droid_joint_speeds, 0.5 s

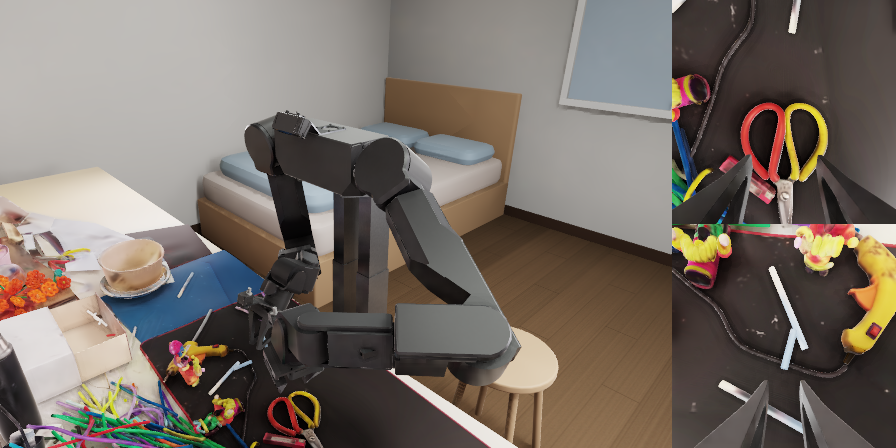R joints 9 -3 57 -113 32 -46 83, 237 22 50, 59 3 -81, 6 -100 0, 24. L joints 36 -54 -58 111 54 -54 -70, 272 200 77, -6 -25 -97, -97 23 0, 50. Camera 684 778 730, -61 -67 -41, -74 67 0

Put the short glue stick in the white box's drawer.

[-0.03, 0.02, -0.07, 0.15, -0.22, 0.01, -0.25, 0.76, -0.09, 0.04, -0.01, -0.12, -0.26, -0.07, 0.20, 0.56]
